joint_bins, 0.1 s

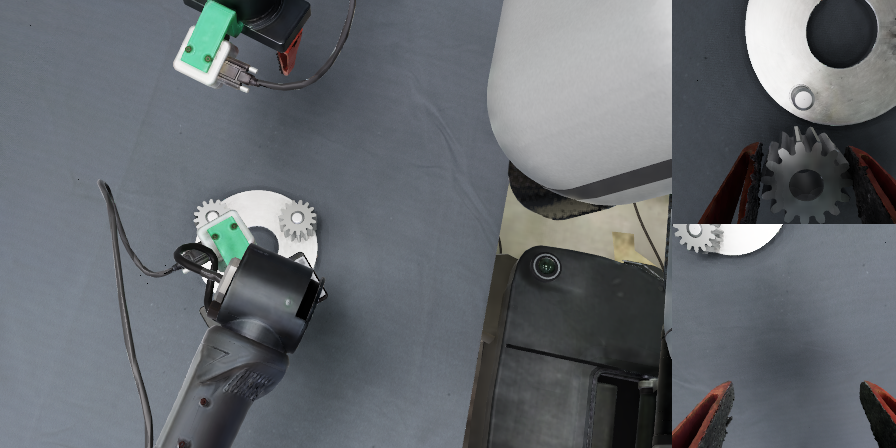R joints 35 141 -57 -8 -87 12, 378 -185 170, 1 4 -100, 95 -30 0, 64. L joints -14 157 -55 40 87 -54, 327 49 64, 16 -18 -97, -73 -68 0, 42. Camera 219 203 831, 7 -32 -95, -98 -20 0

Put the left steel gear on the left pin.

128 128 128 128 128 128 180 128 130 125 128 128 128 83
